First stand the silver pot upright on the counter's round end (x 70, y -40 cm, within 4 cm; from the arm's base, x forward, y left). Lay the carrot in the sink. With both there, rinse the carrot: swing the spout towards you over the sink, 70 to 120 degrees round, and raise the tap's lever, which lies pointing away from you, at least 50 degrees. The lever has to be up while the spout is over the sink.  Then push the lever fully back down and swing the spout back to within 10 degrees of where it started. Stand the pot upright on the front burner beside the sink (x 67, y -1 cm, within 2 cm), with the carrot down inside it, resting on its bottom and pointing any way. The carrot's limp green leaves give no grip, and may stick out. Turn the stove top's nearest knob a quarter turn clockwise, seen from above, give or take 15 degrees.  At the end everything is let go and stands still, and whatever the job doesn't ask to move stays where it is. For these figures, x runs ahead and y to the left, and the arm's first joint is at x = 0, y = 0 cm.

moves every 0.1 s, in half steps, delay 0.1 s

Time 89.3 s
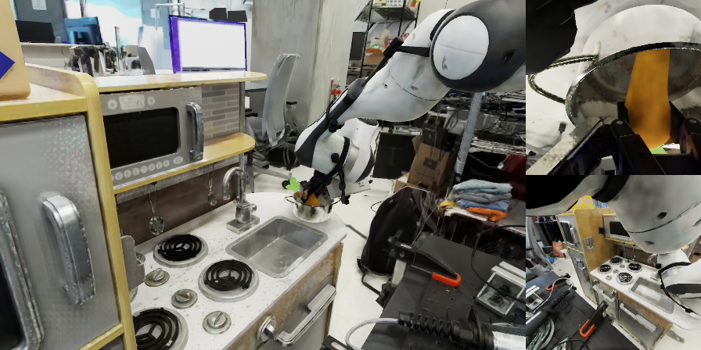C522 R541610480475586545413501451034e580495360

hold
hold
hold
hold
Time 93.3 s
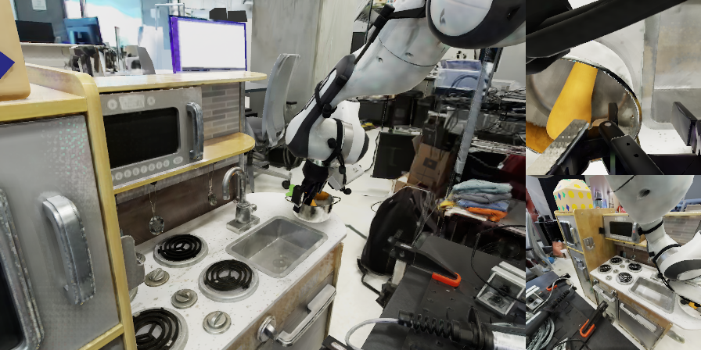C522 R533609461481596522434504425050e573481356

R504514522502498494500
R504514520502498494500
R500510520
R494502520
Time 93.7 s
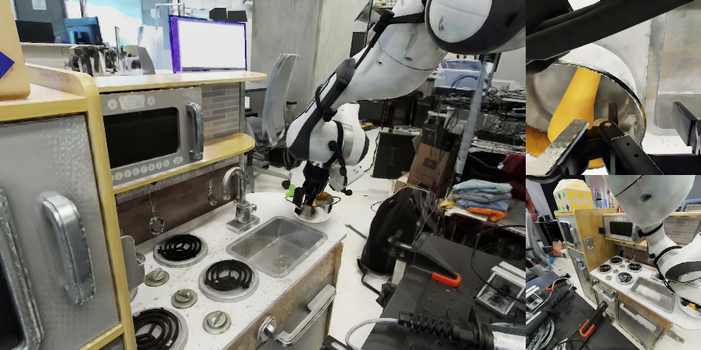C522 R534611462483596521436506424050e573483356

R488492520
R488486516
R492486508
R496492502
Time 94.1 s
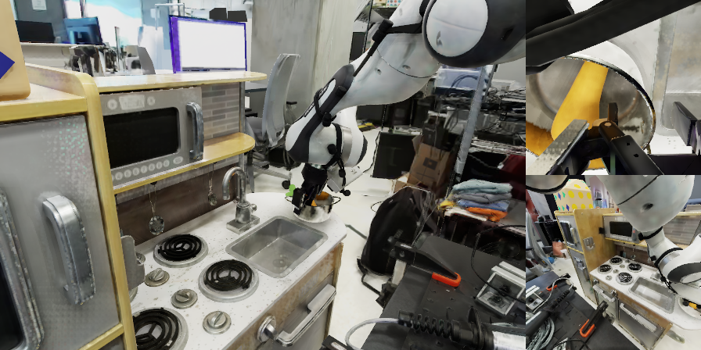C522 R533611464484596523435507424050e573486357

R500498496
R502500494
R502500494
R504500494
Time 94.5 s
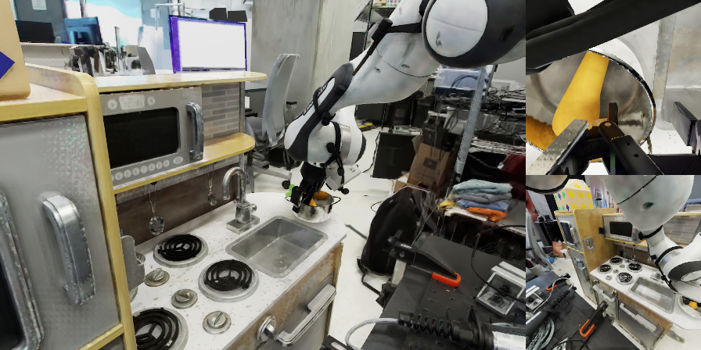C522 R533610465484596523435507424050e573486357

R504500494
R504500494
R504500496
R502500496
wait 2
R500496498
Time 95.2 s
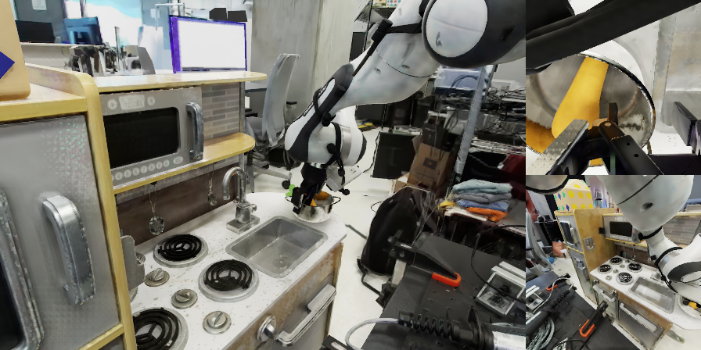C522 R533611464484596523435507424050e573486357

R500496500
R500496500
R500494500
R500496500500500500460
R500496500500500500460
R500496500500500500460
R500498498500500500462
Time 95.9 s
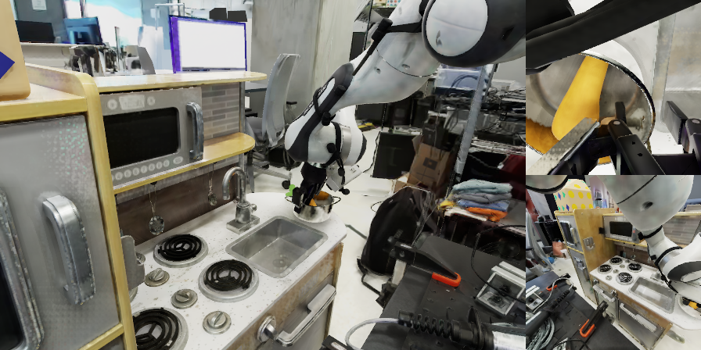C522 R533611464484596523435507424034e573486357

R500500498500500500471
R500500500500500500480
R500500500500500500488
R500500500500500502493
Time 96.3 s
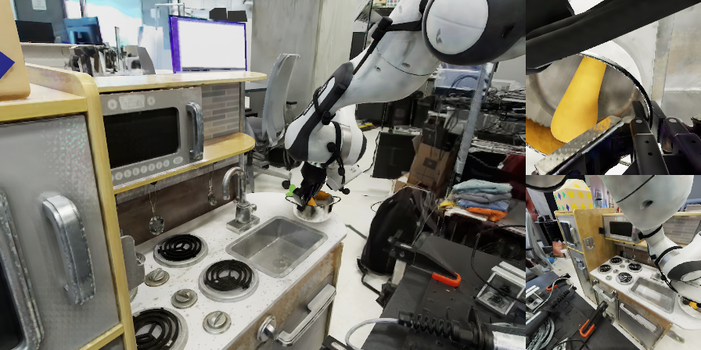C522 R533610464484596522435507424007e573485356

R500500500500500502493
R500500500500500502493
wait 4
R496466496500496502493
R494430490500494502493
R482418466500490500493
R470418440500488500493
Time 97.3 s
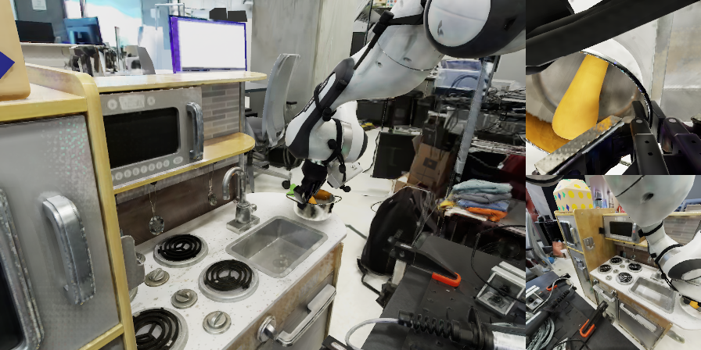C522 R533607464484596523435507424007e573482356

R461428418498486500494
R455454402498486498494
R457472398498486498494
R459484398500488498494
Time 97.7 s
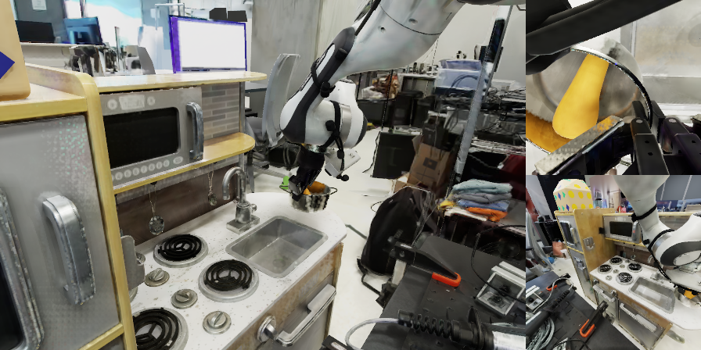C522 R527598455482596521439506421007e571469352

R471490422500490500494
R471490426502492500494
R467488426502490500494
R461486422502490500494
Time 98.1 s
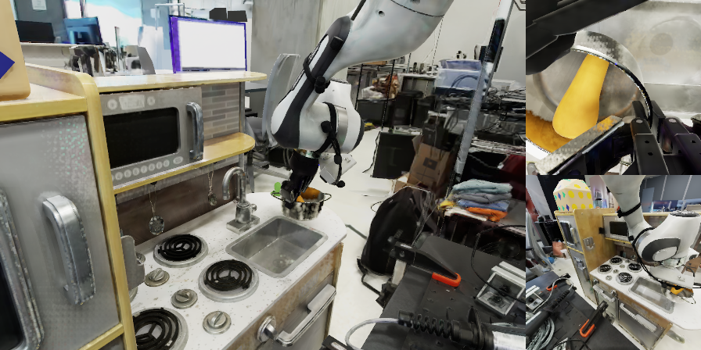C522 R521598442482596520442506418007e568462348

R463486434502492500494
R461486434502492500494
R457486434502492500494
R453486428502492500494
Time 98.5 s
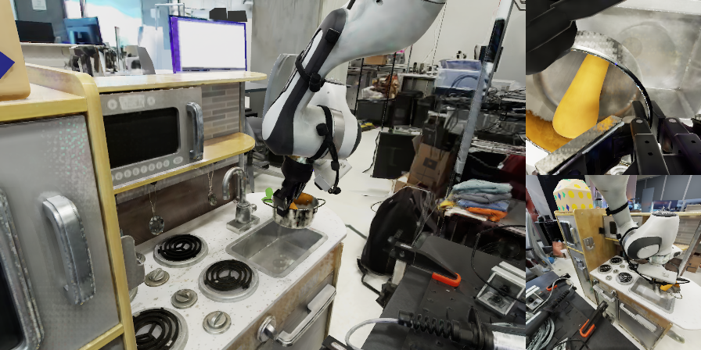C522 R515597431481596520446506416007e565458344

R462486442502494500494e492476478
R458486440500494500494e490476478
R455488438500494500494
R451488434502494500494
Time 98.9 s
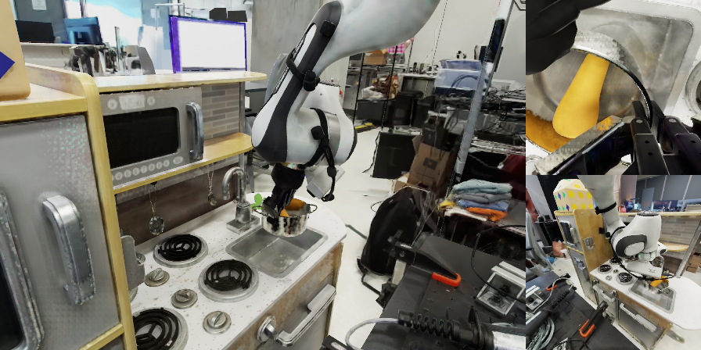C522 R509597420480596518450506414007e562455340

R458488448
R454488444502496500494
R450488442502496500494
R443488438502494500494
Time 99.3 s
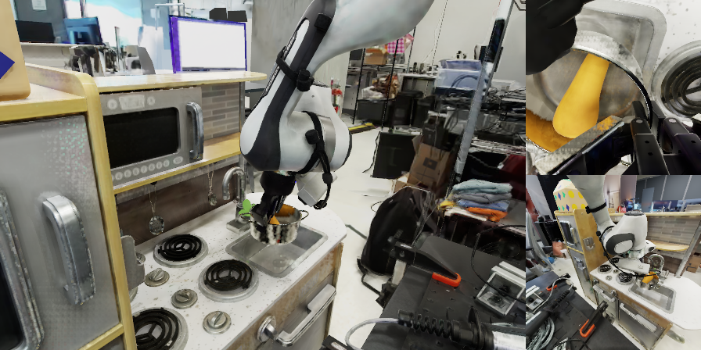C522 R502597410479596518453506412007e559453336

R452488450
R450488448502496500494
R448488448502496500494
R442488444502496500494
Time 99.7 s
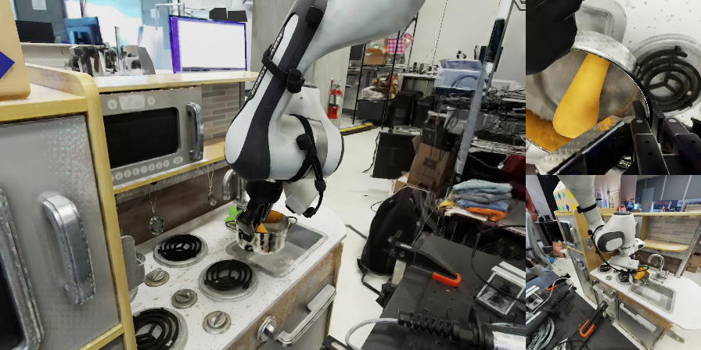C522 R495596399479596517456506410007e556452331

R450490456
R450494454504496500494
R450498454504494500494
R450500454504494500494
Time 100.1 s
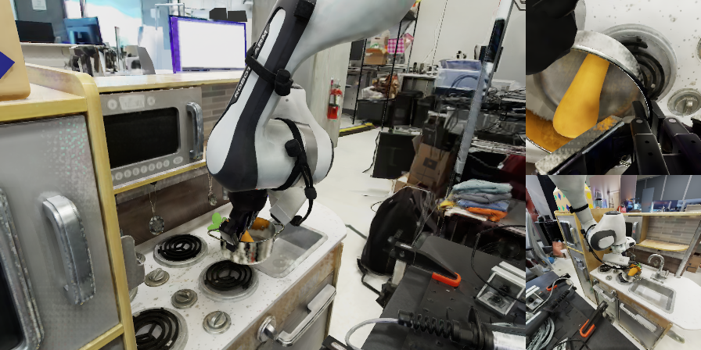C522 R487596389478596515459505409007e553451327

R458500466504496500494
R468514480504496500494
R480526494504494500494
R486536504504494500494
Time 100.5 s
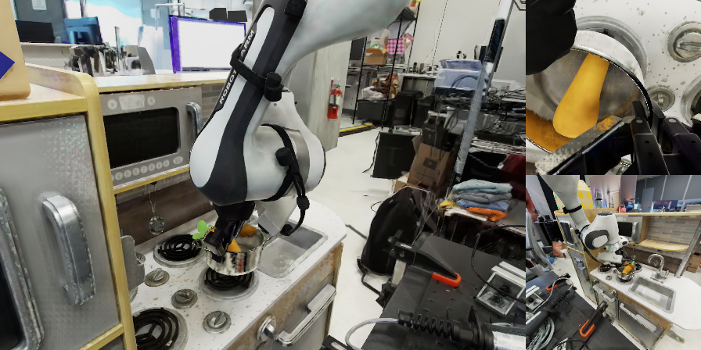C522 R481597382477596515462505408007e550451323

R486540508504494500494
R484536510504494500494
R480532514504494502494
R478528518504496502494
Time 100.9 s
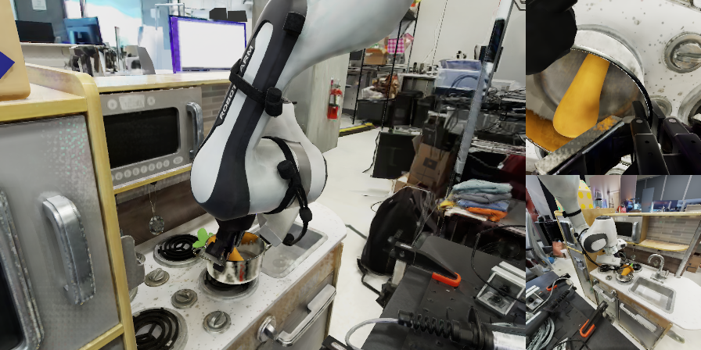C522 R482601380478596515463506407007e549453323

R476524520504496502494
R474526522
R474528522
R474528522
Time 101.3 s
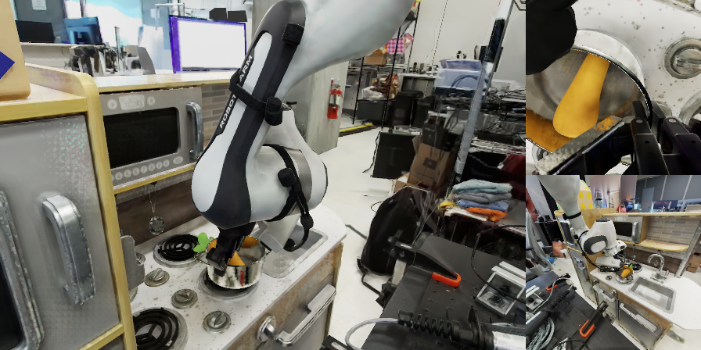C522 R483603379478596515464506407007e548455324

R474524522
R474518522
R474516522
R476516520
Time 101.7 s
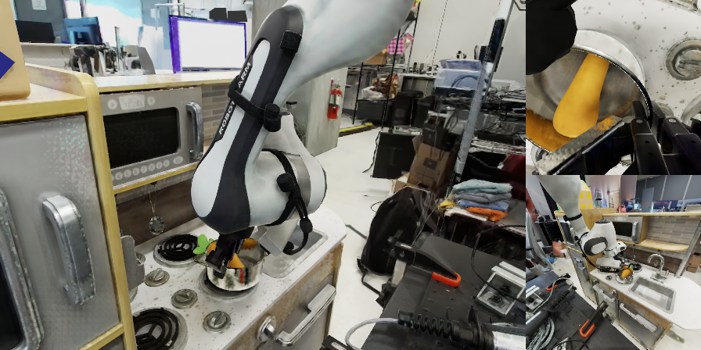C522 R482604379478596515464506407007e548456324

R478516520
R484512516
R490510510
R496508504
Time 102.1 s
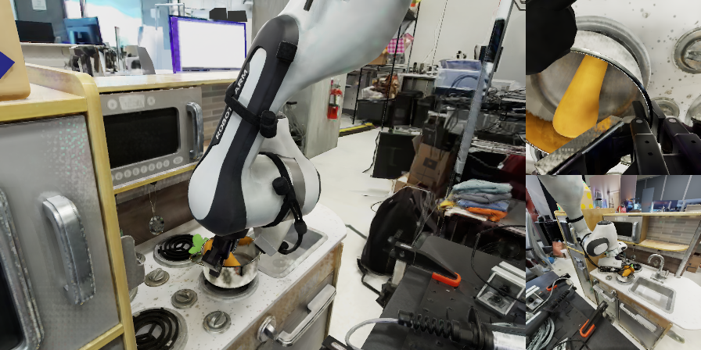C522 R480605382477596516465507407007e547458325

R500504498
R502504496
R504502494
R504502494
R504502494498500500521
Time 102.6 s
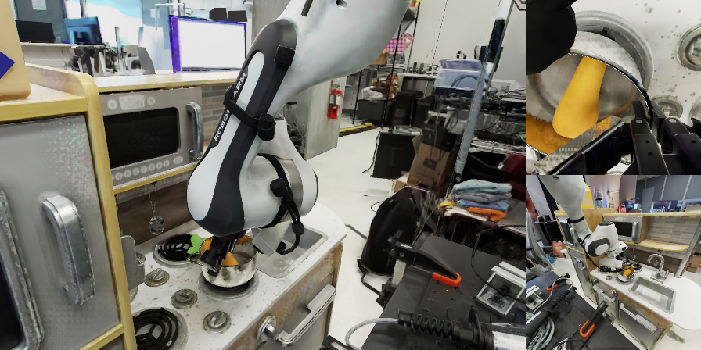C522 R479606383476596516465507407007e547460325

R504502494498500500521
R504502496498500500520
R502496500500500500512
R496488502
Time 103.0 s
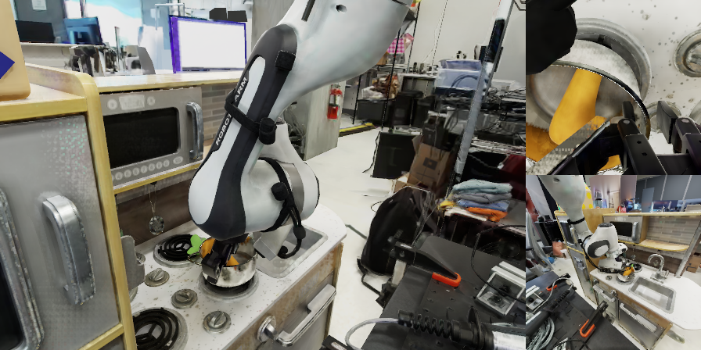C522 R480608382477596515465506407026e547460326

R496486502
R498488502
R500490500
R502490498
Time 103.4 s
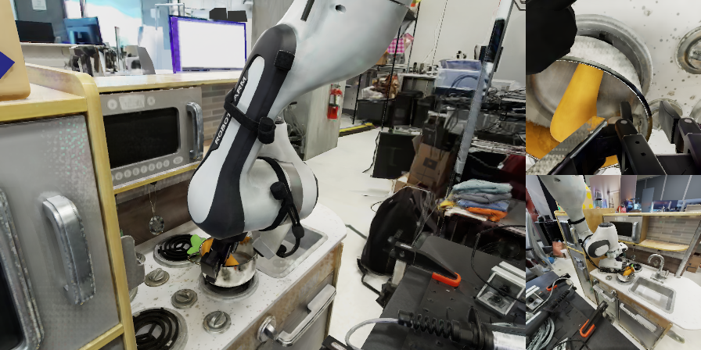C522 R479607382476596515465506407028e547460326

R502492498
R504492498
R506496496
R506470496
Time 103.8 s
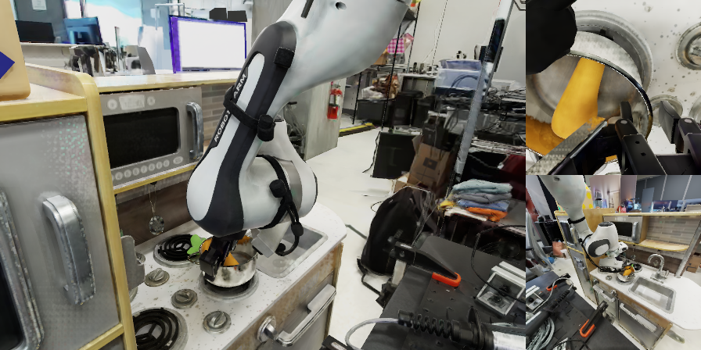C522 R479606383476596516465507407028e547460326

R508444494500496498500
R508432492502482492500
R512428488504468486500
R516438478504458482500
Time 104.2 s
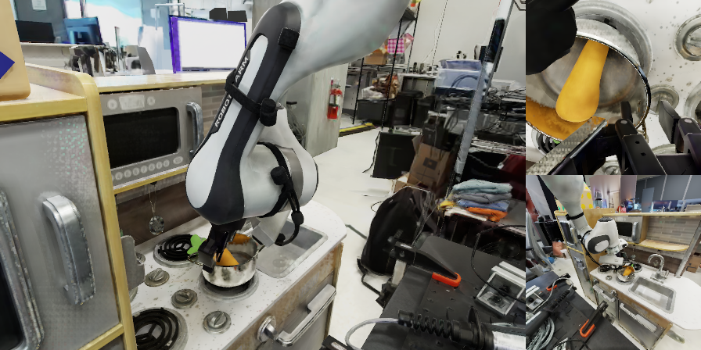C522 R478600383476596516469508405028e549456325

R520450470504452480500
R524464460502450480500
R526474454502450480500
R526486450502450480500
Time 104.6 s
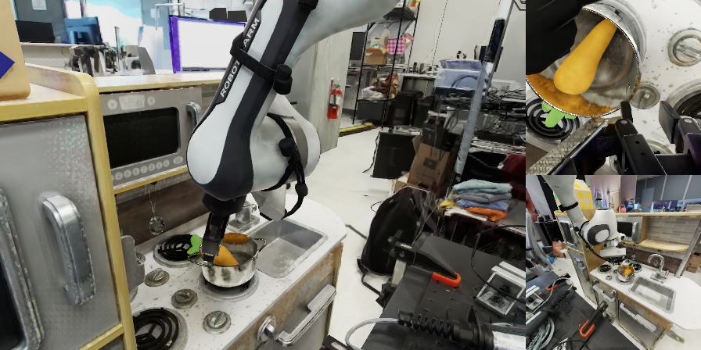C522 R478593379480597513494512401028e551449322

R526492446502450482500
R524500448502448482500
R522506452502448482500
R518512460500448484500
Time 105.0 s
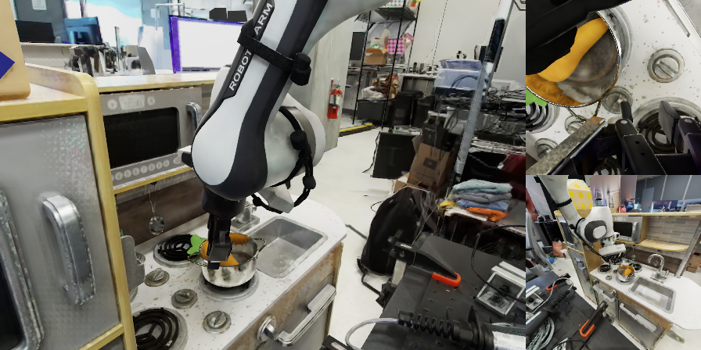C522 R480592372485598510521513403028e552445320

R516516464500448484500
R512520470498448486500
R510524476498448486500
R508532482496450488500
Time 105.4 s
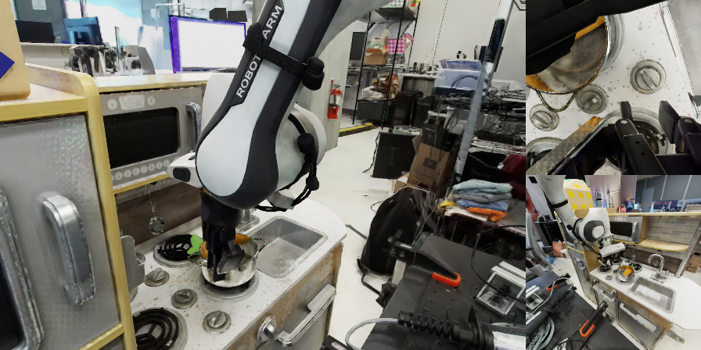C522 R482594367490599508548511413028e552445319

R506540490496450488500
R502548496494448488500
R496554502494448488500
R490558506494448490500
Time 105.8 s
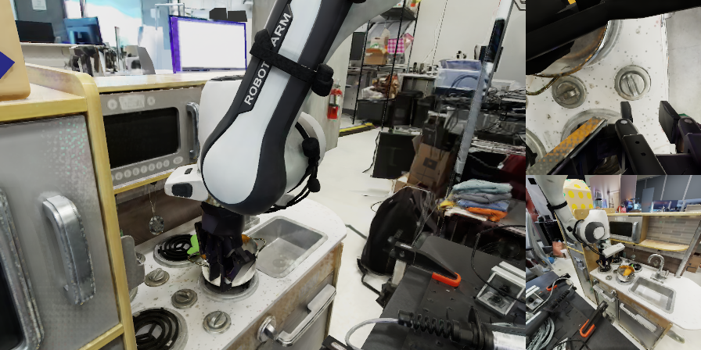C522 R485597363495600504570507429028e552446321

R486560510494450490500
R484564510494458492500
R484566510494466494500e490566544
R484554508496478496500e492556536
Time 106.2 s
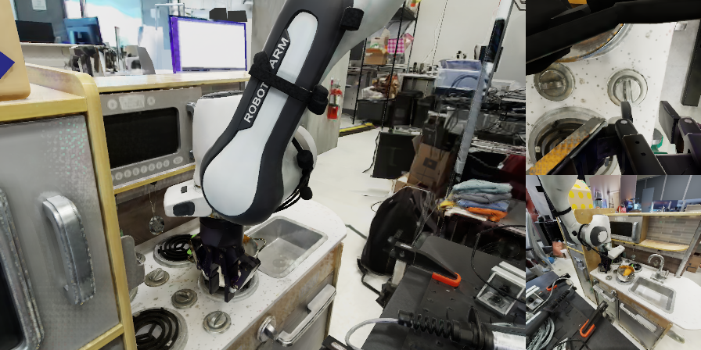C522 R485603363499600502586502448028e551451325

R484552508496490498500
R486548508
R486546508
R486540506
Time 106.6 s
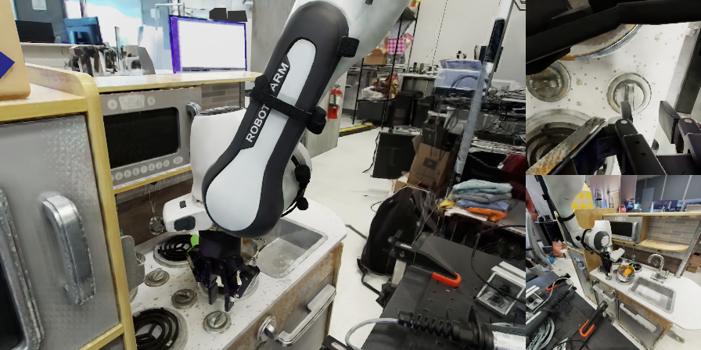C522 R485609364500600501589500454028e551456328

R486536506
R486532506
R486532506
R486532506
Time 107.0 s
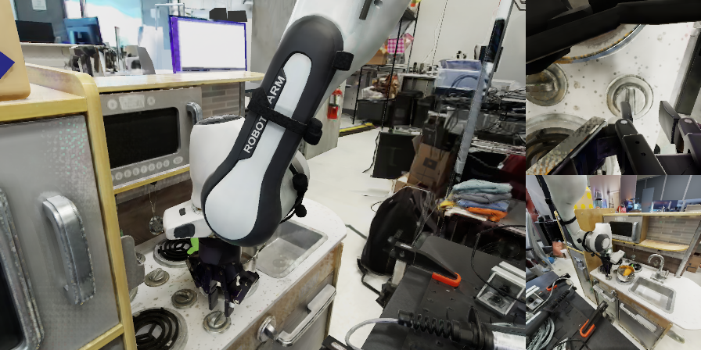C522 R485612363501600500589500454028e550458329

R486532506
R486534508
R486528508
R486524508
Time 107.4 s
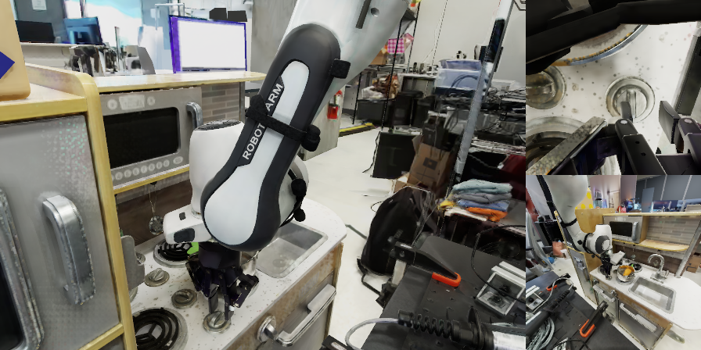C522 R485614363501600500589499454028e549460329

R486520508
R486518508
R486518506
R490518506
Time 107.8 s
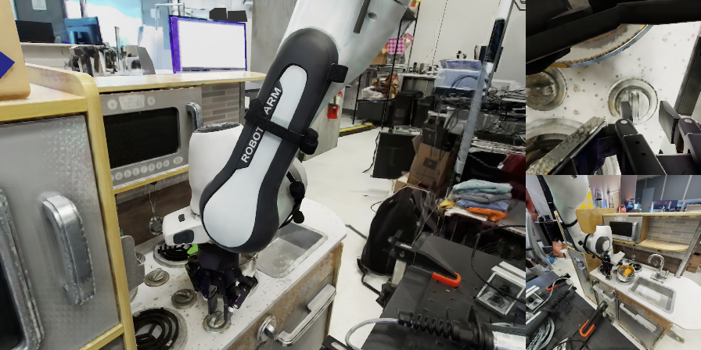C522 R484615364501600500589499454028e549461329

R492514504
R496508502
hold
hold
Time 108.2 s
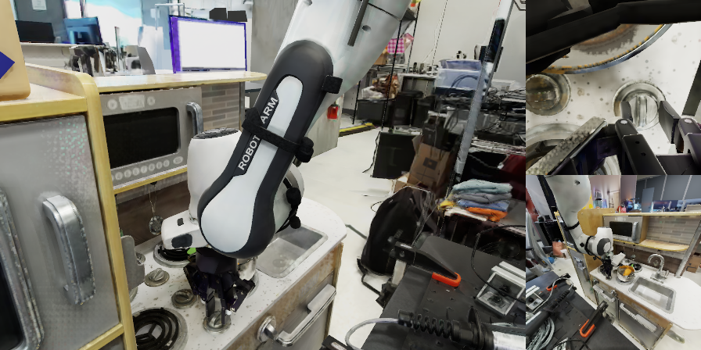C522 R483617365500600500589500454028e549464330

R500496498
R502496498
R502496498
R504496498
R504496498
R504496498
R504496498
R504496498
R504496498
R504496498
R504496498
R504496498
R504496498
R504496498
R502496498
R502498500
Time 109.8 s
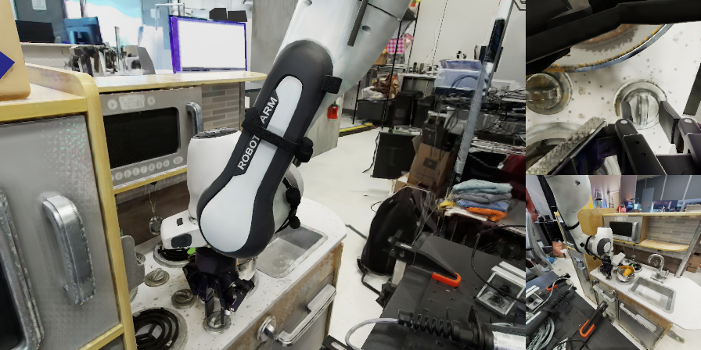C522 R483617364500600500589500454028e549464330

hold
hold
hold
hold
R500500500500500500472
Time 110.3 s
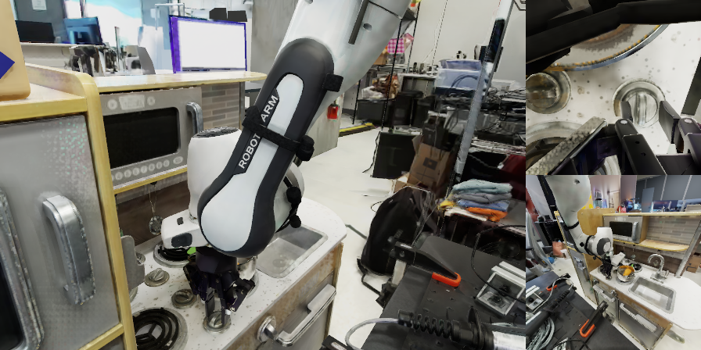C522 R483616364500600500589500454028e549463330

R500500500500500500472
R500500500500500500475
R500500500500500500484
R504502498500500498492
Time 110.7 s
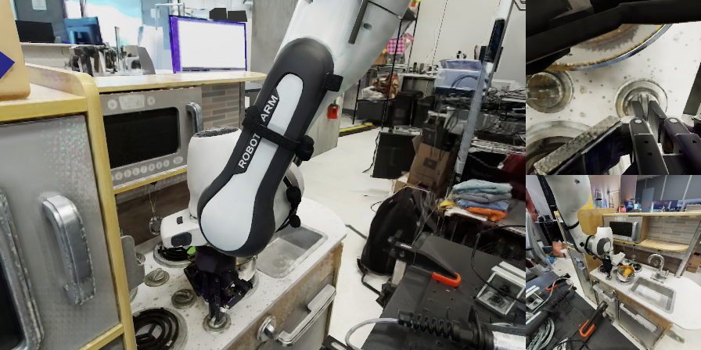C522 R483616364500600500589500454008e549463330

R504502498500500498492
R504502498500500498492
R504502498
R504502500
R504502498
R504502498
R504502500500524498492
R504502500500550498492
R504502498500588498492
R504502498500616498492
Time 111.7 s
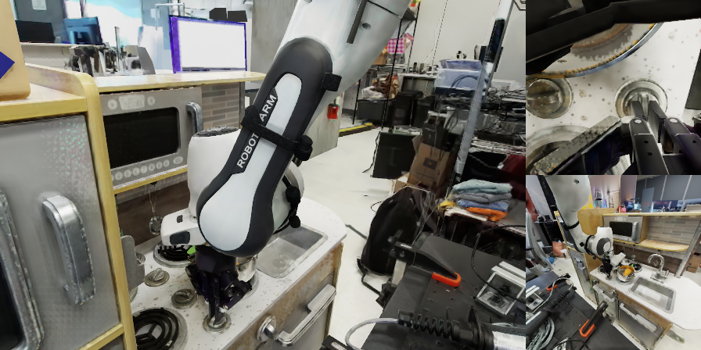C522 R483616364500600500583500444008e548463329

R504502500500636498492
R504502500500646498492
R502502500500646498492
R502502500502642498492
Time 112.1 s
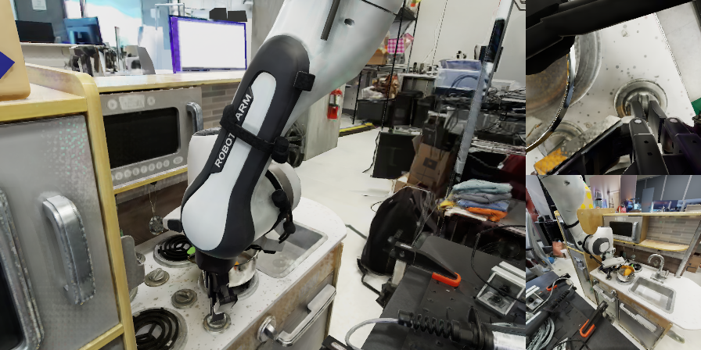C522 R483616364500600499532499405008e545463324

R502502500502626498492
R502502500500612498492e482506468
R502502500500586498492e488504478
R502502500500564498492
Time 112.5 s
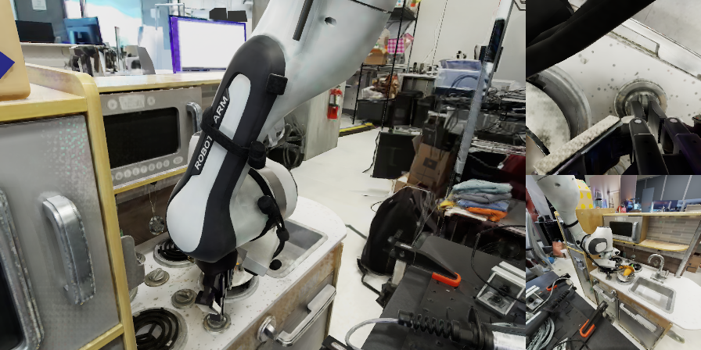C522 R483616364500600500477500403008e542463319

R502502500500540498492
R502502500500526498492
R502502500500516498492
R502502502500512498492
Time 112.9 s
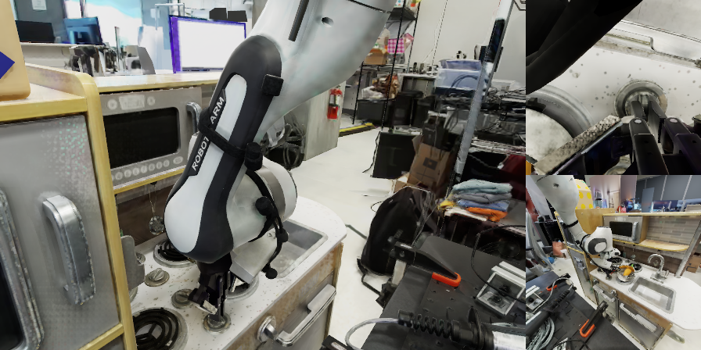C522 R483616364500600500455500411008e541463317

R502502502500510498492
R502502502500508498492
R504502502500506498492
R502502502
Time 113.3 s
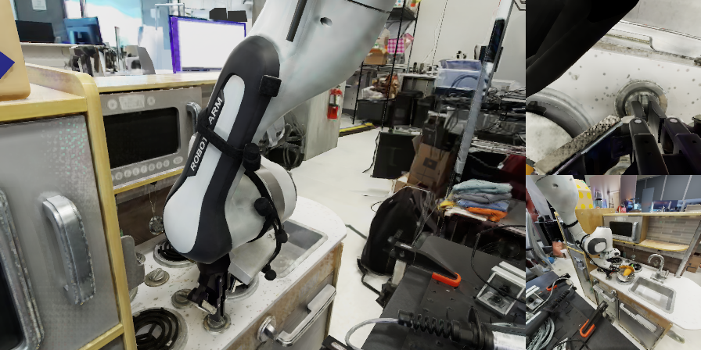C522 R483616364500600500453500412008e541463317

R502502502
R502502500498502498532
R502502502498502498532
R502502502498502500531
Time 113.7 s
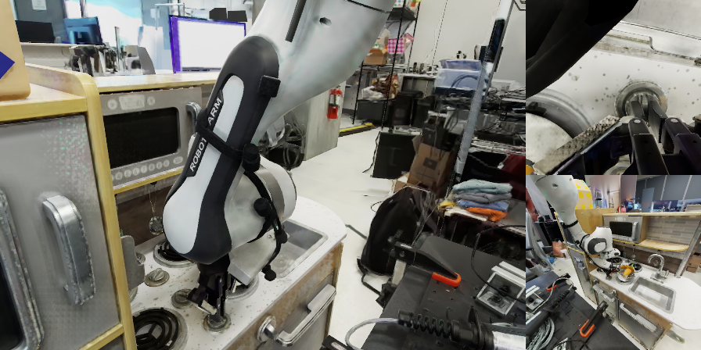C522 R483616364500600500452500412014e541463317

R494502502500502502522
R490500500500502502514
R490502498500500502506
R490502498
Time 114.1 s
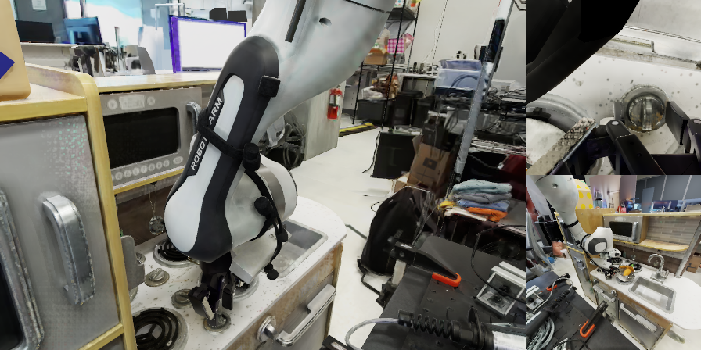C522 R484616364501600500451500413040e541463317

R492502500
R494502500
R496504500
R498504500
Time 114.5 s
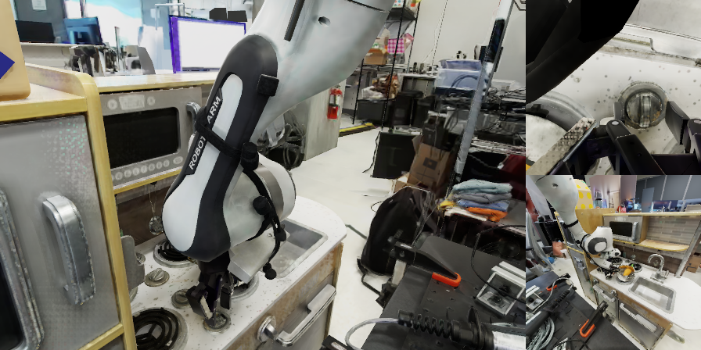C522 R483616364501600500451500413040e541463316

R498504500
R500504500
R500474500
R500444500
R502398500
R508360496
R528334486
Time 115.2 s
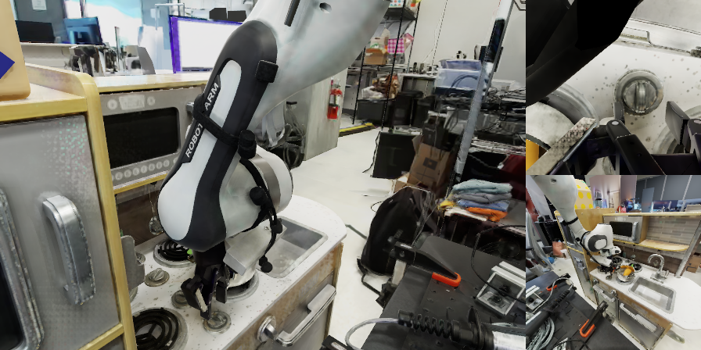C522 R481611365499600500451499413040e542460316

R546324474
R552370470
R568378457
R580382451502498494500
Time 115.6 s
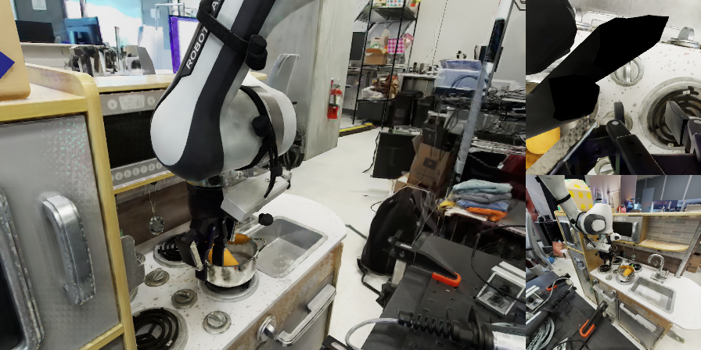C522 R480589364497600499451498413040e548445311

R572412461502498494500
R558438470502498494500
R546464482
R538482490502498494500
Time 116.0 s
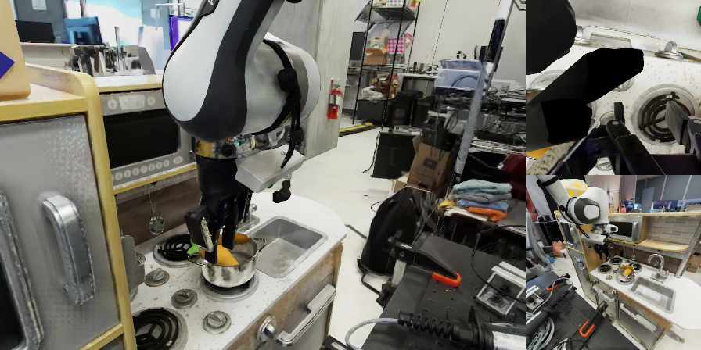C522 R485578359498600499451498413040e555435307

R532490496502498494500
R528492498504498494500
R520490498
R512488496
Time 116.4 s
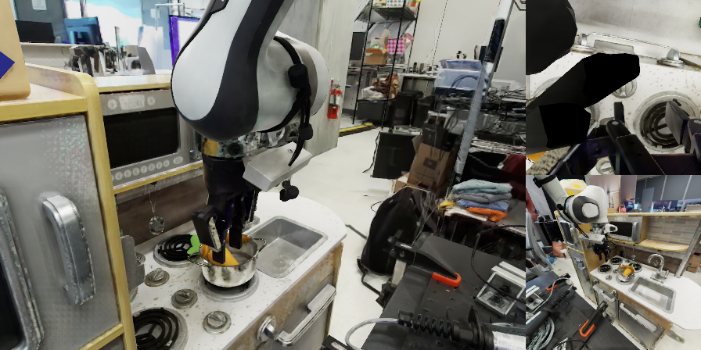C522 R489578359500600499451499413040e556433306

R504490496
R502494498
Re506498508
hold
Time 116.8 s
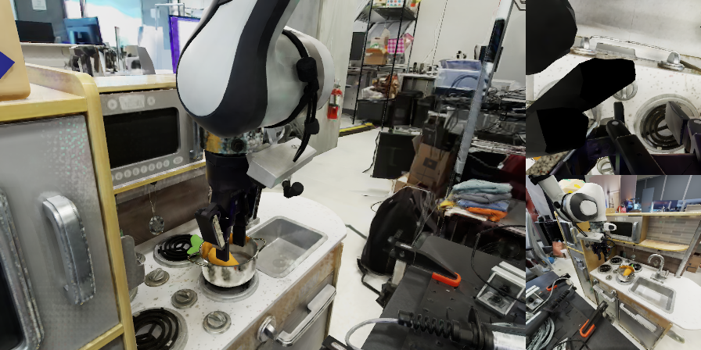C522 R490576358501600500452501412040e557432305

R498504502
R496504502
R496504500
R494504502
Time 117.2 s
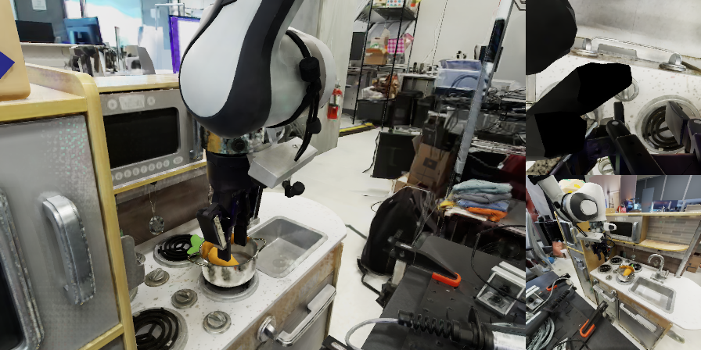C522 R490576358501600501451501413040e557431306

R494502502
R494500502
R494500502
R494500502
